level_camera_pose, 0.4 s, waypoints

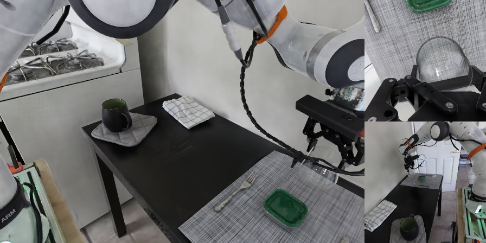R 368 393 430, -1 100 -1, -42 1 91, 77. Camera 507, 0 54 84, 100 0 0
R592598358499600499458501591077

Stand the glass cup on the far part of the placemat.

R593603358500600499458500591060
